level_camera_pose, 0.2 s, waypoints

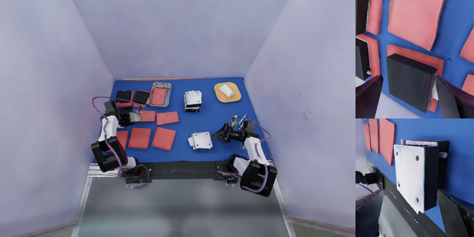R 241 849 326, -79 45 42, 51 86 5, 71. L -347 843 470, 27 80 53, 13 52 -85, 70. Camera 955, 0 88 47, 100 0 0
R560712332421545542551586505071 L413711367527580553513552415070

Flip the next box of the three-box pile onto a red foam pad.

R560712332421545542551586505072 L426709366541576551519547414065
